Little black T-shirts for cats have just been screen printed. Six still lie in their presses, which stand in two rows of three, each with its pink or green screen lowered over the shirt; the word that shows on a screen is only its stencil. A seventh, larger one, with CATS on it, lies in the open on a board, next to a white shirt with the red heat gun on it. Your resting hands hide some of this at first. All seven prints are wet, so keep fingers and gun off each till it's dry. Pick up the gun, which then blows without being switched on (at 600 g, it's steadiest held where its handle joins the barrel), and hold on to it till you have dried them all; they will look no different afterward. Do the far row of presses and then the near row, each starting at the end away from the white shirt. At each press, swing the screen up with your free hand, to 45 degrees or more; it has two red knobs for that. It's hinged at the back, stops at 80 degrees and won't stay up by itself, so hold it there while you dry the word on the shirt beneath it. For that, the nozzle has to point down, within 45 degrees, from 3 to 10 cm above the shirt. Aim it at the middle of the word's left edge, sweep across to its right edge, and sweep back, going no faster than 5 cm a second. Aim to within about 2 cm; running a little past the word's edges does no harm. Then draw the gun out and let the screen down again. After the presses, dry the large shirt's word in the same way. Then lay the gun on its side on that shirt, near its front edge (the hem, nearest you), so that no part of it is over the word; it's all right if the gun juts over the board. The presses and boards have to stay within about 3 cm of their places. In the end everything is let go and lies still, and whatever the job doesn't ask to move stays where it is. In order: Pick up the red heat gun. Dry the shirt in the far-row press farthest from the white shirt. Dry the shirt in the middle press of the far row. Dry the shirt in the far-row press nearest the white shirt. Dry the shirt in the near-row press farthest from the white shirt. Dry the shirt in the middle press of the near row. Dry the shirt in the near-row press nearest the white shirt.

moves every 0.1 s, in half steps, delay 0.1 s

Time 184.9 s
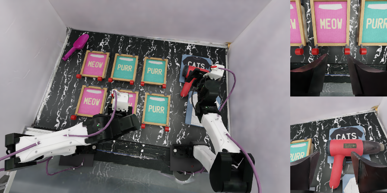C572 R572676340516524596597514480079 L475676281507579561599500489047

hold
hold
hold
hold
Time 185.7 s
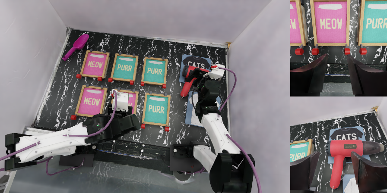C572 R572676340516524596597514480079 L475676281507579561599500489047

hold
hold
hold
hold
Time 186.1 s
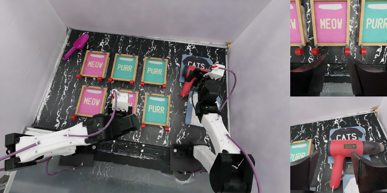C572 R572676340516524596597514480079 L475676281507579561599500489047

hold
hold
hold
hold
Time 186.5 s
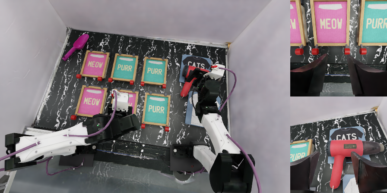C572 R572676340516524596597514480079 L475676281507579561599500489047

done
